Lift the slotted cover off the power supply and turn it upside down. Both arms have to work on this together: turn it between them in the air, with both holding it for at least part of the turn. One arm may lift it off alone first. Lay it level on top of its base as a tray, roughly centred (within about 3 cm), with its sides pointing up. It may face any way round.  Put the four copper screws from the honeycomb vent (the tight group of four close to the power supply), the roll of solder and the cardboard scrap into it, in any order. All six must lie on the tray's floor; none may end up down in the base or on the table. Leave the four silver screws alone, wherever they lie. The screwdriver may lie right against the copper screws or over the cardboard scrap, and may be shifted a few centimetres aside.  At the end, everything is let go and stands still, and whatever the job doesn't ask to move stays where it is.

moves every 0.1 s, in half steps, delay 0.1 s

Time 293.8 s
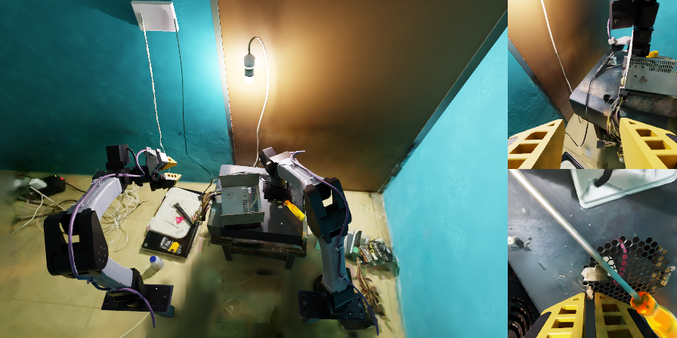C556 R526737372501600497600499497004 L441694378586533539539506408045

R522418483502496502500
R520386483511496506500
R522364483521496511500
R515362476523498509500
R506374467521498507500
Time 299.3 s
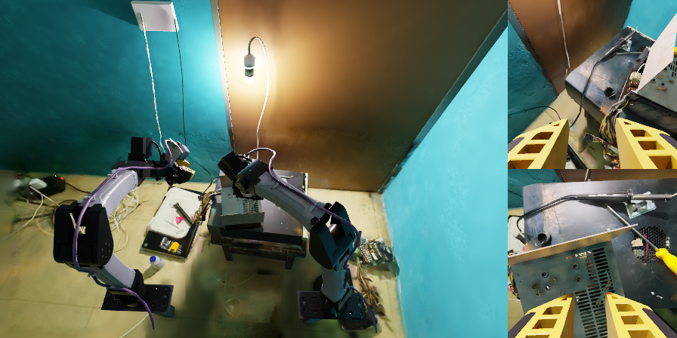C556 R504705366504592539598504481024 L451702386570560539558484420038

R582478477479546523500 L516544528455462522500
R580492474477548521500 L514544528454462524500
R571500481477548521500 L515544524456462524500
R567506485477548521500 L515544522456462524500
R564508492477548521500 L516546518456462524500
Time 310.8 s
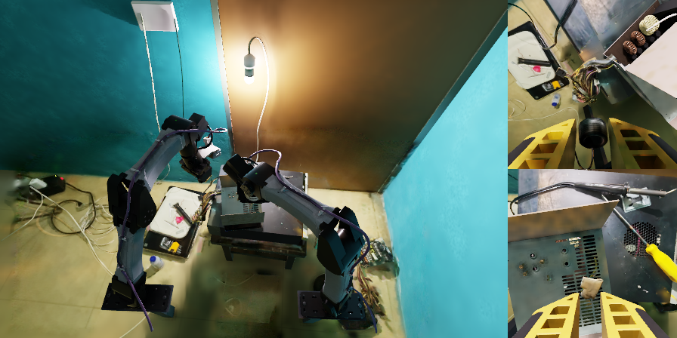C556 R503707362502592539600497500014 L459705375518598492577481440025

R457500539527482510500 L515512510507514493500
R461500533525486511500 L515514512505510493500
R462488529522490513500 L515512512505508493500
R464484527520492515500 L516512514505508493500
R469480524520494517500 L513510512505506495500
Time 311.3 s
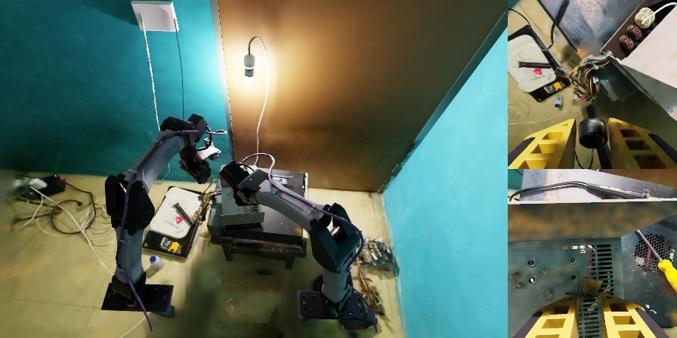C556 R501713364502590543600495507014 L460705376519598492574480436025

R473484521518496515500 L511508510503504496500
R473484521518496515500 L505508505
R471480522518496515500 L504506501
R471482520518496515500 L502506500
R473484521516496514500 L500506500
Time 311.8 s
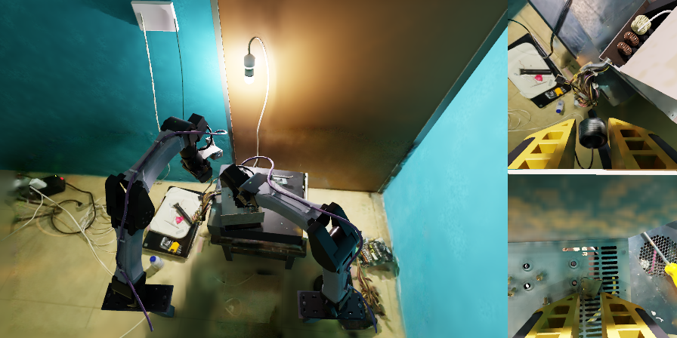C556 R501717365501590544600495507014 L461705377521598494573480434025

R473478519516496514500 L500506500
R474476517514496514500 L500506500
R476476515512496514514 L500506500
R478476513512496514512 L500506502
R476476513512496514507 L500506502
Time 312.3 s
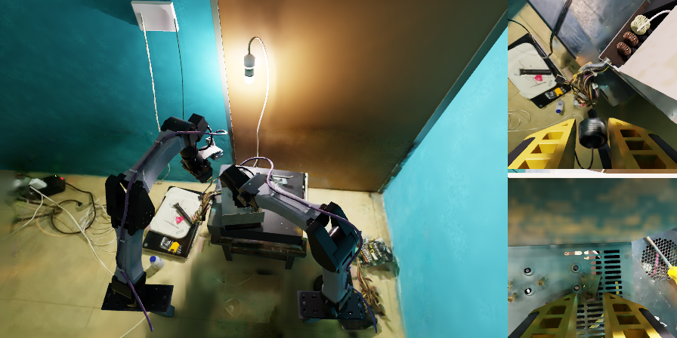C556 R501717366501589546600495507026 L461705377521598494573480434025

R476478511510496513500 L500506502
R479478509509496511500 L500506502
R483478506507496511500 L500504502
R485478504507498509500
R490478503505498509500
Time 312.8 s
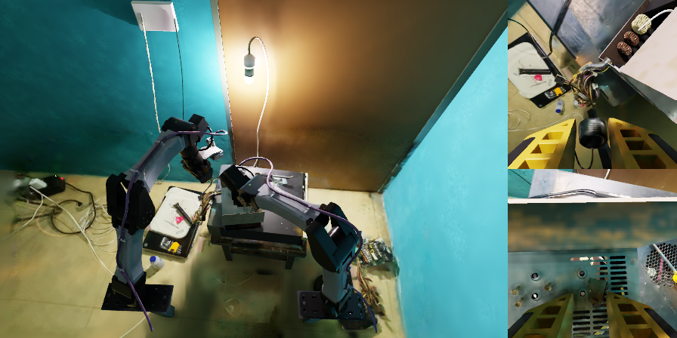C556 R499717367498588548600498508026 L461706377521598493573480434025

R492480501503500506500
R496480501503500504500 L500496500
R498484502
R498488502
R500492502
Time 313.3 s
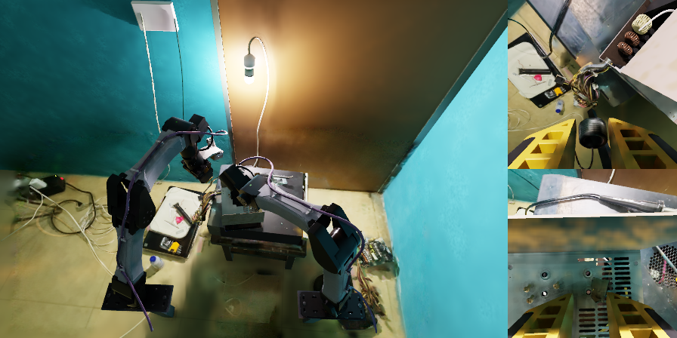C556 R498715367496587549600500509026 L461706377521598493573480434025

R500496502
R500496502
R500496502
R500496502
R500496502
R500496502
R500496502
R500496502
R500496502
R500496502
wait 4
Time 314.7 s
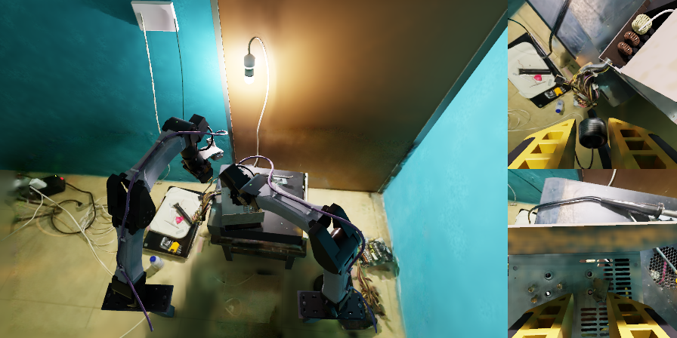C556 R497715367495587550600501509026 L461706377521598493573480434025

hold
R504482497
R507462495498500498500
R521442491
R536432485
R561442478494500497500
R580454476492500497500
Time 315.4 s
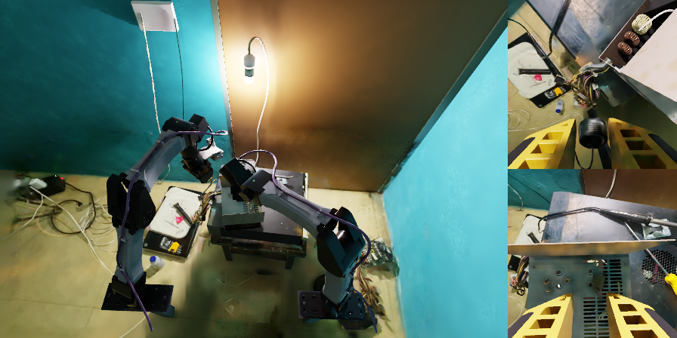C556 R499703366493585552600503509026 L461706377521598493573480434025

R582470479493500495500
R590488476489498494500
R591508470487496492500
R591516468485496492500
R593518468485496492500 L511490481504510501500
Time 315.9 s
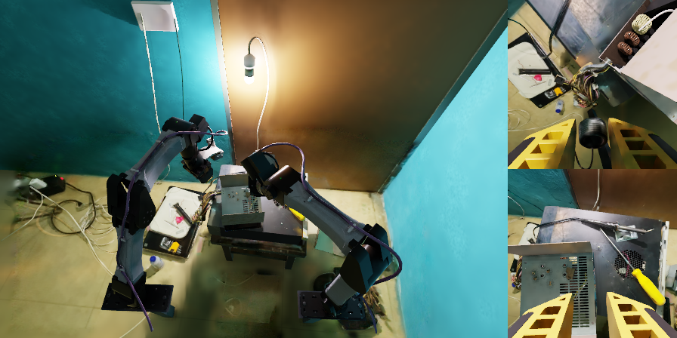C556 R515691364493584554600504507026 L461706377521598493573480434025

R591520470485496492500 L521482462508520503500
R595524468483496492500 L529476445512530504500
R566530473483494492500 L520478458512524504500
R564530472483494494500 L519480466514526502500
R568532471483494494500 L522488471516528504500
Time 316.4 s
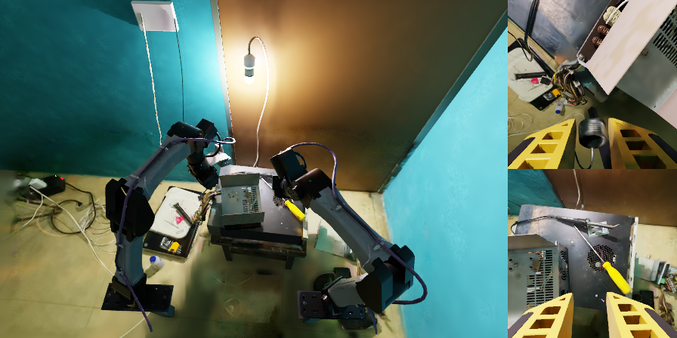C556 R530688361495584554600503506026 L468702368521598493564481426025

R587532469481498493500 L529492464515534506500
R566528473483496494500 L526492473514528504500
R562528472484496496500 L529494480516528504500
R567530469482494496500 L530500486516528504500
R585530467482498498500 L538504487516532504500
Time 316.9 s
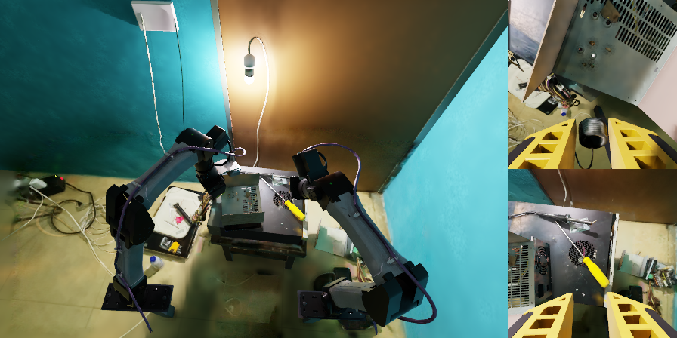C556 R545687359498585552600501502026 L475701361517598493552485416025

R564526472484496498500 L531504492514528504500
R529530476484492500500 L546512500514532504500
R502538482484490500500 L559522510516536504500
R496540485484492502500 L558526516516534504500
R496538487486494502500 L567542515513538506500
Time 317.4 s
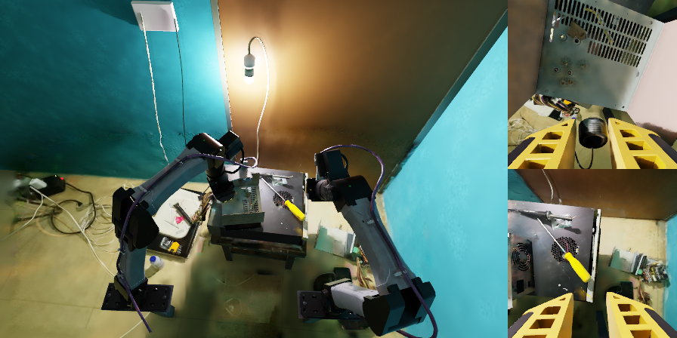C556 R554685357500586551600499501026 L485700357516599496534491406025

R496538487486494502500 L562548518511536508500
R496538487486494500500 L561544524511534506500
R497530492488496500500 L543536522509526505500
R499520496492498501500 L532536520509522505500
R500512500 L524538519509518505500
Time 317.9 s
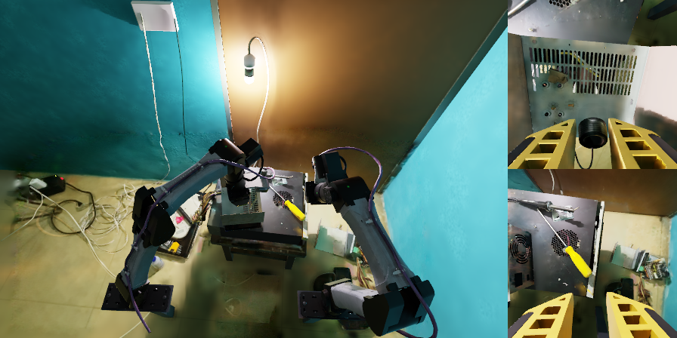C556 R553689355498588547600500504026 L495705357514599497518494402025

R502510500 L526540520510518503500
R502506500 L526542518508516503500
R502504500 L520542519508514503500
L513544520506510503500
L510546519506508503500
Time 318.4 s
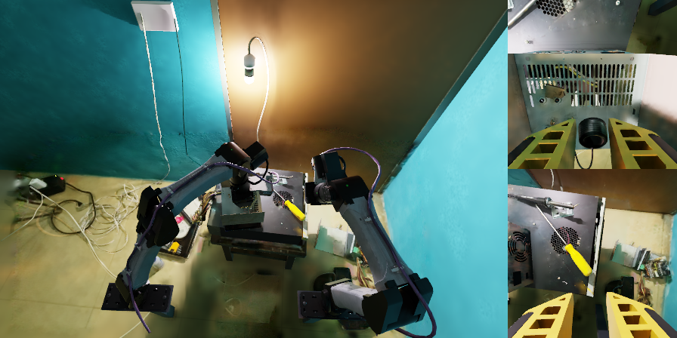C556 R553690355498589546600500504026 L498707357514599498512496401025

L506552517503506504500
L502554514503506506500
L502546514503506506500
L502540514503504506500
L500536512503504504500
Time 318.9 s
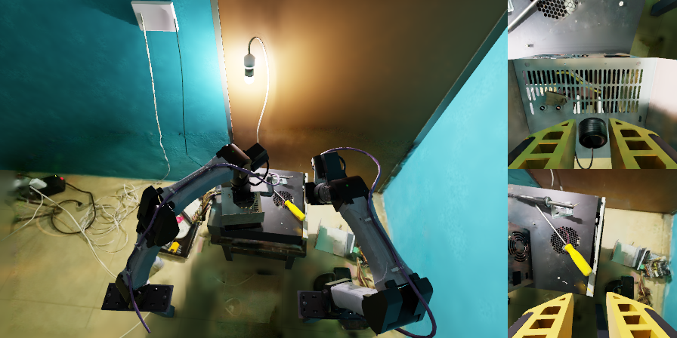C556 R553690355498589546600500504026 L499709357515599499511497401025

L500536512501504506500
L501536510501504506514
L501532510501506506514
L501530510501504504508
L499522506
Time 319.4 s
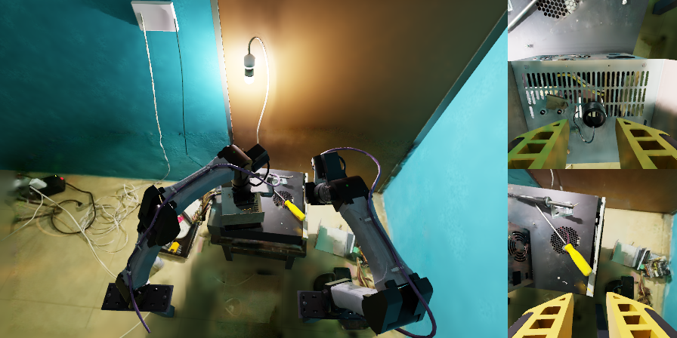C556 R553690355498589546600500504026 L499712358513599499510498401038

L497514504
L500504502
hold
hold
hold
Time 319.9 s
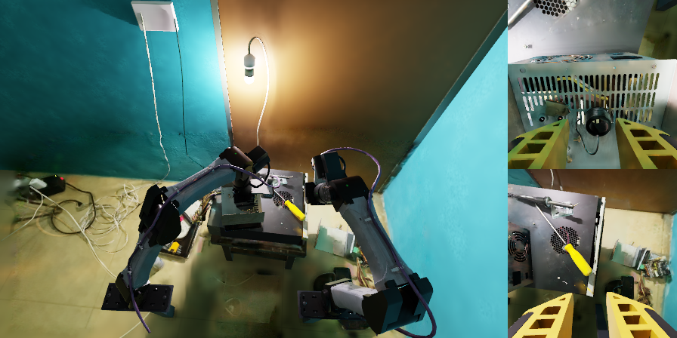C556 R553690355498589546600500504026 L499714359513599500509498400037

hold
L496488497498500502509
L493474495497500504509
L486454496500500500500
L477434493501498496500
L455422488501498490500
L442404484504496482500
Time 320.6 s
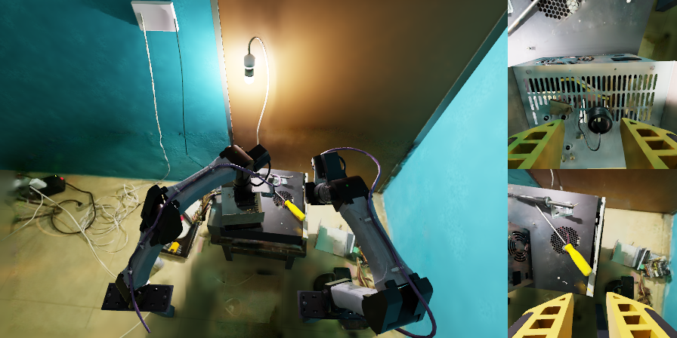C556 R553690355498589546600500504026 L499712359512599499509498400046

L421392483507494477500
L419392485508494471500
L421412483508496469500
L426436482504496470500
L448452485503498474500
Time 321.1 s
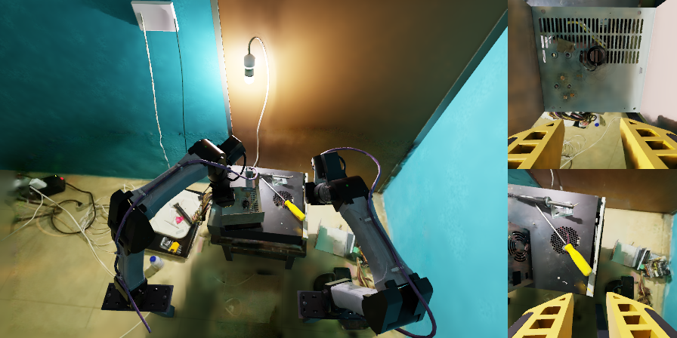C556 R553690355498589546600500504026 L480701356519598502514499401046

L451456487506498473500
L446458485506496469500
L436460479506496469500
L442456484508496469500
L459456487510498471500
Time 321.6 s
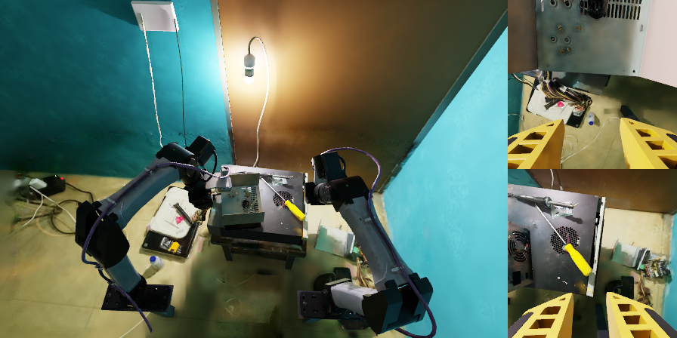C556 R553690355498589546600500504026 L465699354527596503520497402046

L474464486510500473500
L480468487507500475500
L483468488507500477500
L489464490509500479500
L493464491509502481500
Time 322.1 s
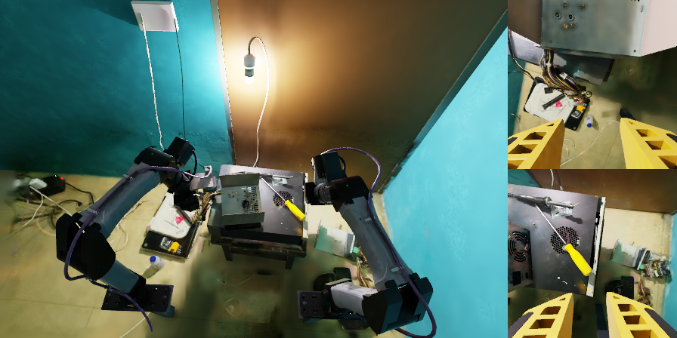C556 R553690355498589546600500504026 L458699353533594504523497403046

L493466489509502481500
L491468489507500481500
L491468489507500481500
L497466492506500483500
L503466492508502485500
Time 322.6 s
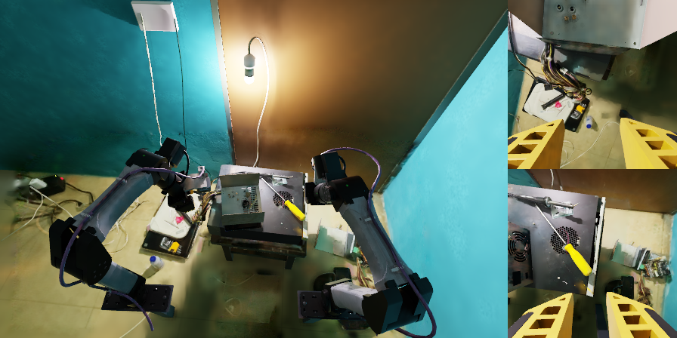C556 R553690355498589546600500504026 L455699352535593505523496403046

L507468491506502485500
L507468491506502485500
L507468491506500485500
L507468491506500487500
L507472493506500489500
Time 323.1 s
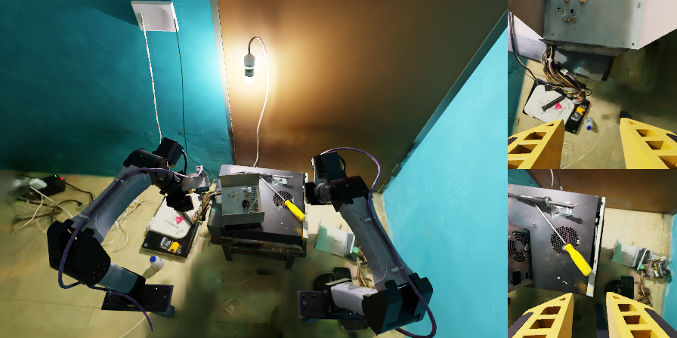C556 R553690355498589546600500504026 L455697352538592506523497403046

L504484497503500492500
L502494500
hold
hold
hold
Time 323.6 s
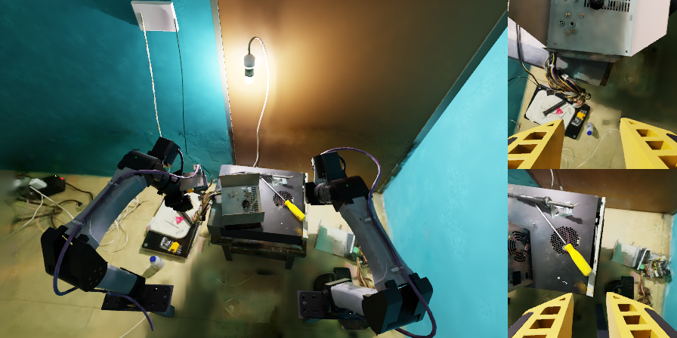C556 R553690355498589546600500504026 L456695351542591507522497403046

hold
hold
hold
hold
hold
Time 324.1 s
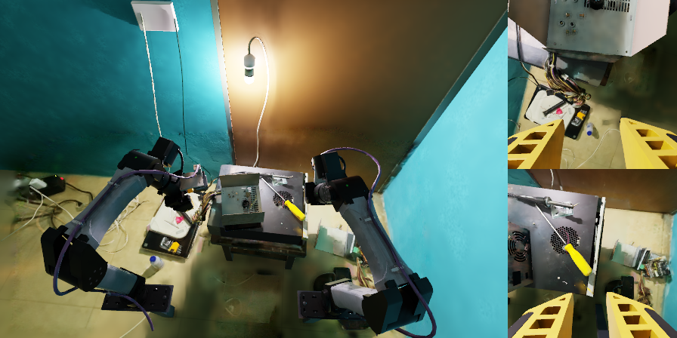C556 R553690355498589546600500504026 L456695351542591507522498403046

hold
hold
hold
hold
hold
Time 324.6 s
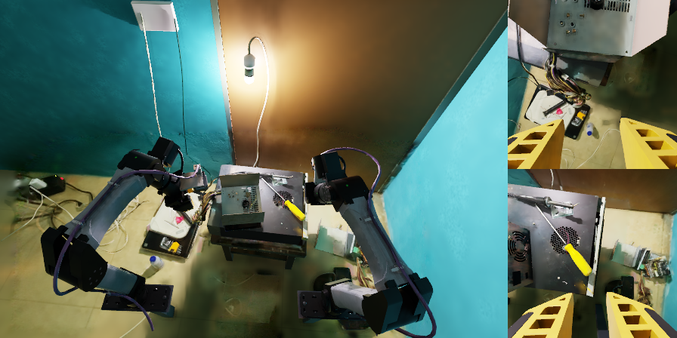C556 R553690355498589546600500504026 L456695351542591507522498403046

done
